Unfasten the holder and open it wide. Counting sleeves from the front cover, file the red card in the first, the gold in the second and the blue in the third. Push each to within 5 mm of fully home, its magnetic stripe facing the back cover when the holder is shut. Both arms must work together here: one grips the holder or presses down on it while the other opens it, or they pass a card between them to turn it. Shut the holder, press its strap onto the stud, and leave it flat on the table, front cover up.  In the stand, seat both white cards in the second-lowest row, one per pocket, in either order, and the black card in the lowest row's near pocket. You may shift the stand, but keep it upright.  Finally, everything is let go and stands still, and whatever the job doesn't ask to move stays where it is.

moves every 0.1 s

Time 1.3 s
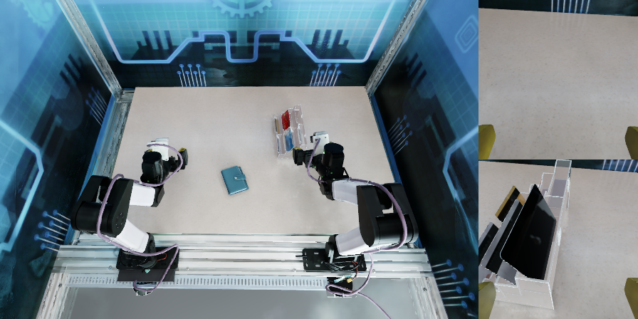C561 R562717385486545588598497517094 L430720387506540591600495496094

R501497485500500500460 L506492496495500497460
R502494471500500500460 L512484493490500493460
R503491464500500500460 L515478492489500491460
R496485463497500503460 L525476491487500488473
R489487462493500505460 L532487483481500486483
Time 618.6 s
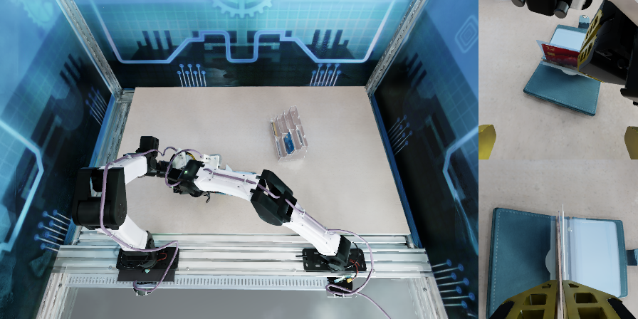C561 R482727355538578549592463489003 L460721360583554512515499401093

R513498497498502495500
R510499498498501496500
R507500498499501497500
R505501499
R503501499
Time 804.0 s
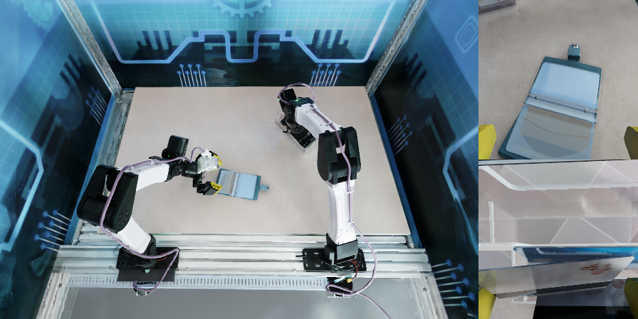C561 R557729407530591528558506419093 L482720357585552504506499400093

R499481512519496497500
R500483512516497497500
R499484511512498498500
R498485510510499499500
R498486508508500499500
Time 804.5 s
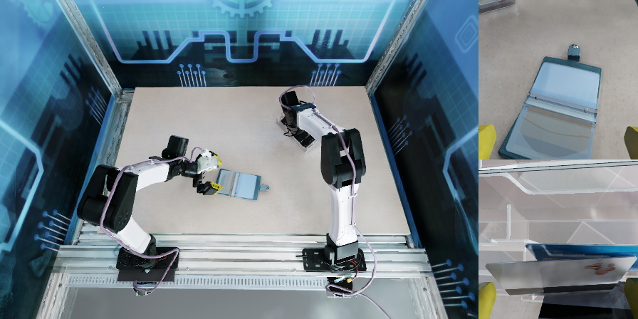C561 R558728409530588537561512422093 L482720357585552504506499400093

R498486505507500499500
R499487504506500499500
R499487502505500499500
R498487502504500500500
R498488501503500500500
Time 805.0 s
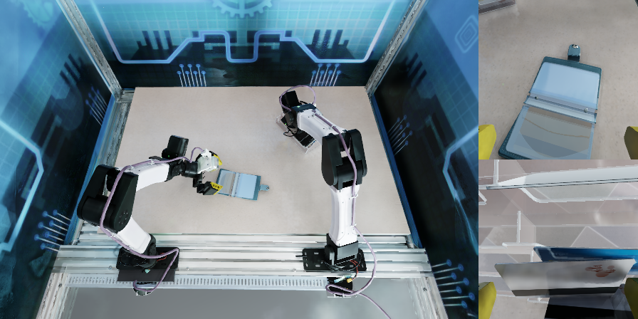C561 R557726410531586541561515422093 L482720357585552504506499400093

R498493501
R500498500
hold
R501502499
hold
R500502499
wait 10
R503503498
R505504497
R507505496
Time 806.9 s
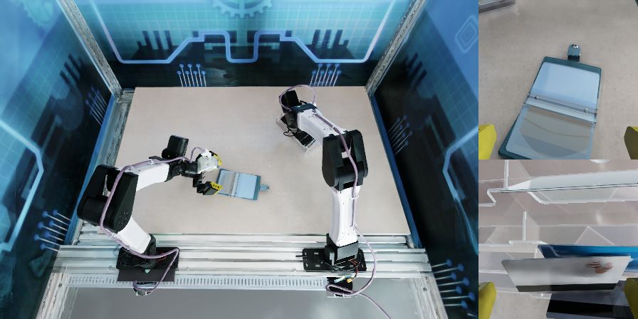C561 R557725409531586541562515423093 L482720357585552504506499400093

R507503498
R504498502
R502494505503500501500
R502493505504500501500
R502493505504500501500
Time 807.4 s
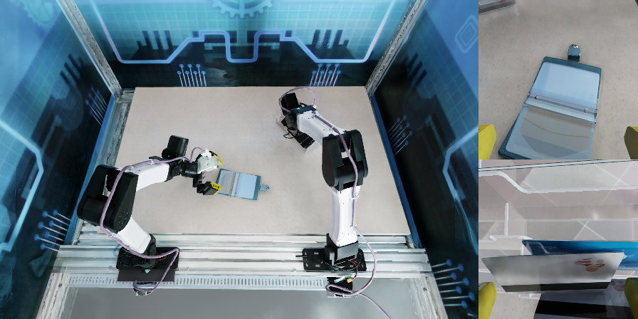C561 R558727408532586540562513422093 L482720357585552504506499400093

R502494505503500501500
R502494505
R502495504
R502495503
R501496502
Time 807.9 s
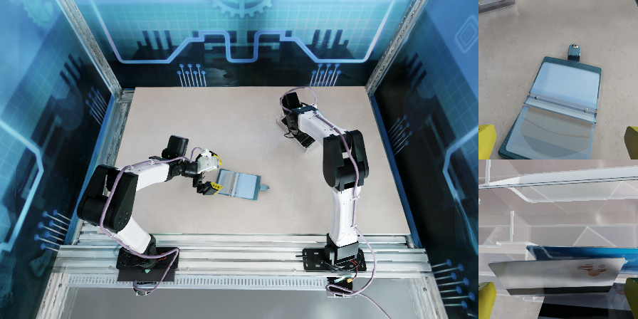C561 R558726409531585542561515423093 L482720357585552504506499400093

R500497501
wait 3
R500501502
R501502503
R503502504
R503503505
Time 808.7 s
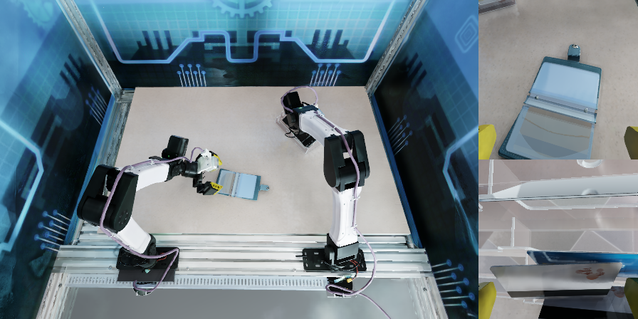C561 R559726409532585542561515423093 L482720357585552504506499400093

R503503506
R502504507
R500504506
R500504505
R499504505
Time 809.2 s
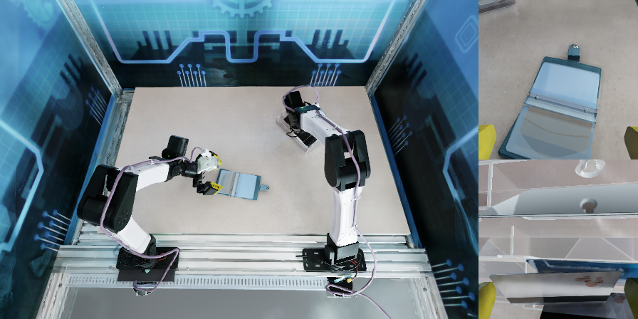C561 R560725410531585542562516423093 L482720357585552504506499400093

R499504505
R499504504
R499504504
R499505503
R499507502
R499508500
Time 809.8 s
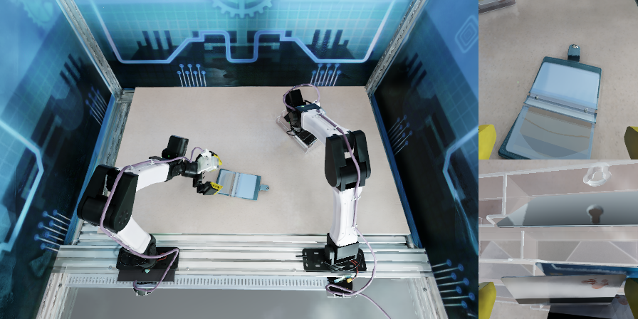C561 R560724411531585544561517423093 L482720357585552504506499400093

R500509500
R500509499
R500506499
R500502500
hold
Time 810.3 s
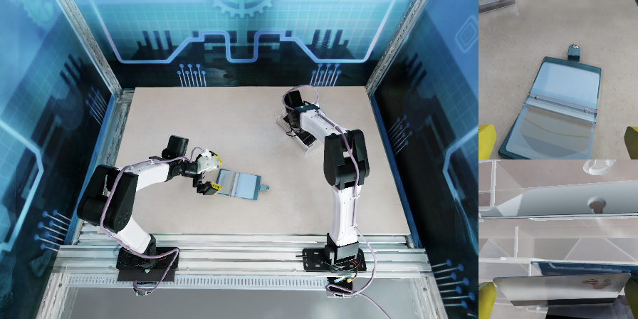C561 R560726411531585542562516423093 L482720357585552504506499400093

hold
R501502500
R501503500
R501503500
R502504500
R502504500
R502504499
R502504499
R501504498
R501504498
R502503498
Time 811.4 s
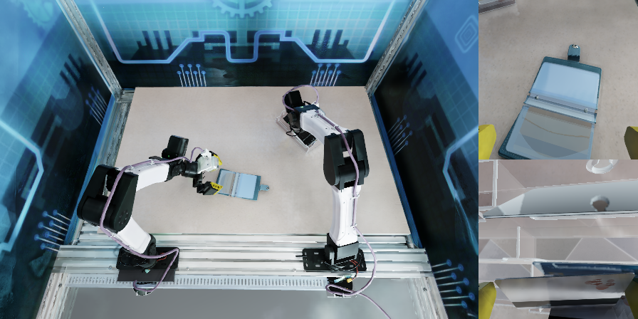C561 R560726412531585543561517423093 L482720357585552504506499400093

R502504498
R501504497
R501504497
R501504497
R501504497
R501503497
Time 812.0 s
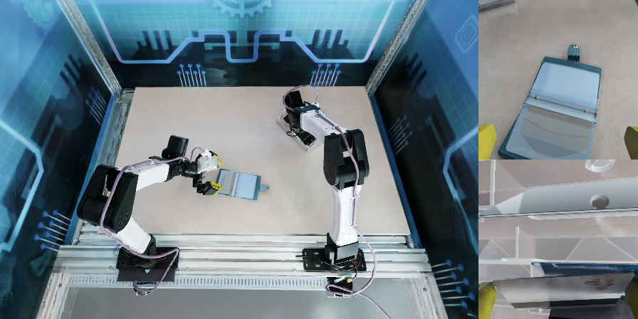C561 R560727412531585543561517423093 L482720357585552504506499400093

R501502497
R501502497
R501502497
R501501498
R501501498
R501501498
R501501498
R501501498
R500501498
R501501498
R500501498
R501501498
R500501498
hold
R501500499500500500483
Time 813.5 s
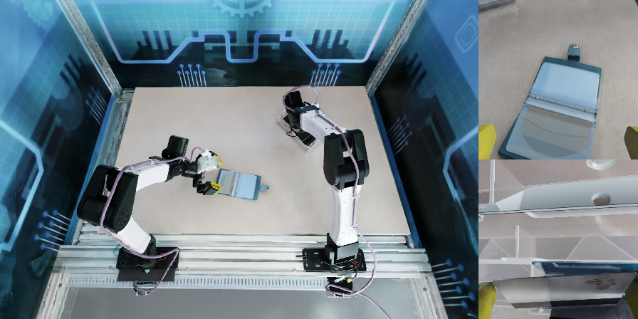C561 R560727412531585543562517423090 L482720357585552504506499400093

R501500498500500500483
R501499499500500500490
R500499498500500500492
R500499498500500500492
R500499499500500500492
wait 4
R499495499
R498491499
R497488498
R497484498
R497484498
R497484498
R497484498
R497484498
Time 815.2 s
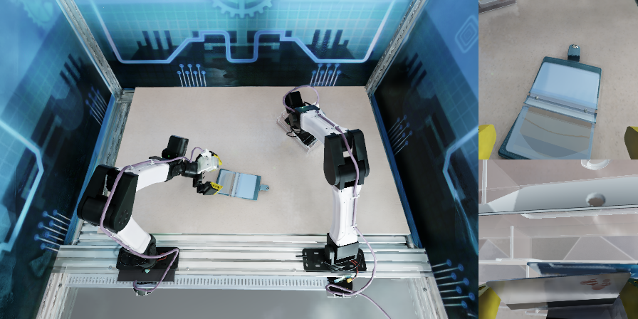C561 R561727410531586541561515423085 L482720357585552504506499400093

R494475501504501494490
R492466506509502488490
R487461515513503483490
R483459523516503481490
R484466530517504480490
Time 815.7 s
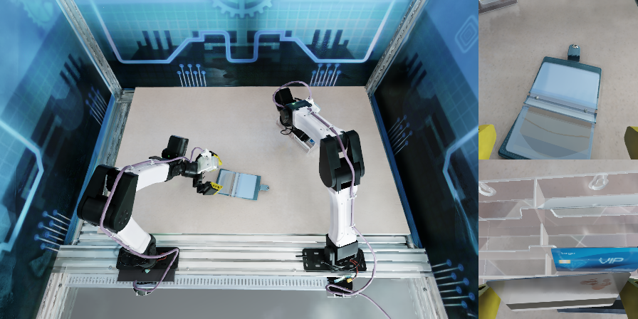C561 R556717411544578545563510423085 L482720357585552504506499400093

R488481532516506478490
R496500523510506482490
R497507520508506483490
R497504520508505484490
R494498525511504485490
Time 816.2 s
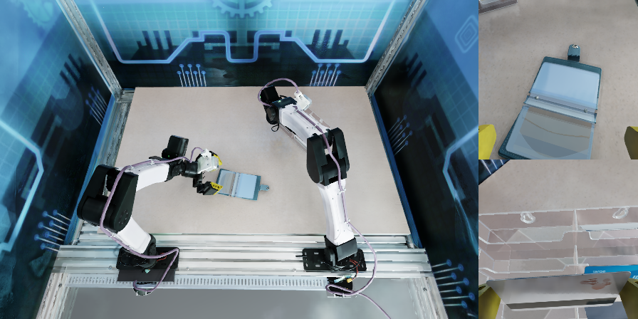C561 R554715419560563549561503421085 L482720357585552504506499400093

R494499520509503489490
R495501517508502490490
R496502516508502491490
R495503517508502491490
R493505517507502491490
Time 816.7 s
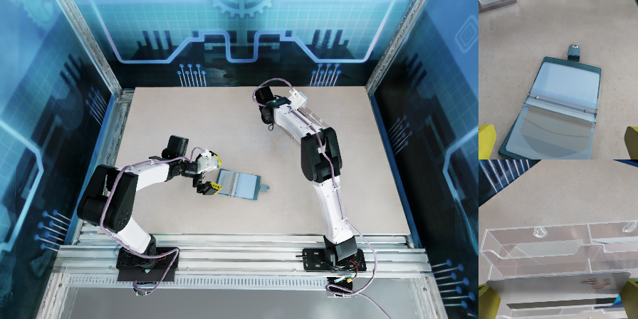C561 R554715423567554550559501419085 L482720357585552504506499400093

R492505517507501491490
R493505516507501491490
R494505513506501492490
R494504512506500494490
R494503510505500496490
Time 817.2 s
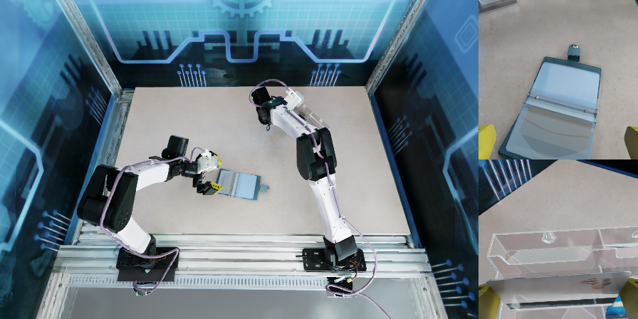C561 R554716425572548550558499419085 L482720357585552504506499400093

R493503509505500497490
R493503509505500498490
R493504508505500498490
R493505507504499498490
R495503506504499499490
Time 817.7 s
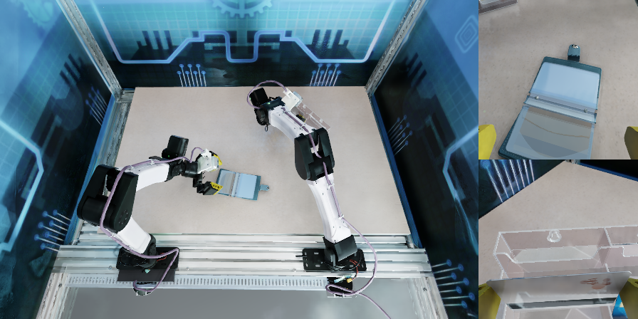C561 R553716426573545552558499419085 L482720357585552504506499400093

R497500505503500500490
R500500502
hold
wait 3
R499501498501500499490
R498502497502499498490
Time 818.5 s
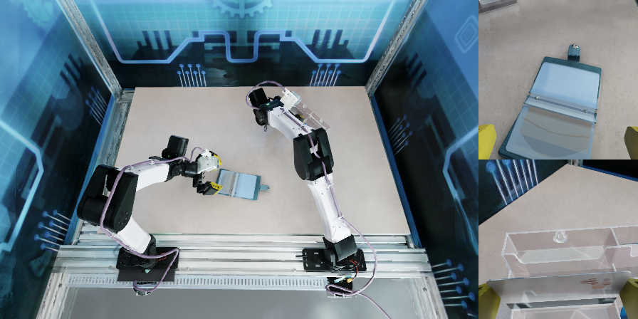C561 R552716428573543553558501419085 L482720357585552504506499400093

R496504495503499497490
R495506492503498496490
R496499494503499497490
R497492497503499498490
R499487500503500499490
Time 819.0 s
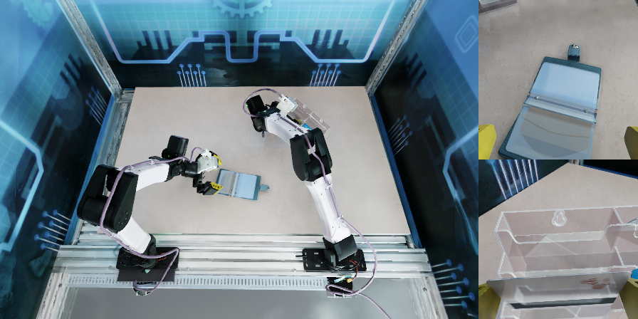C561 R551721426574540554559500419085 L482720357585552504506499400093

R501490499
R500493498
R500496498502499499490
R500498498
R500500497
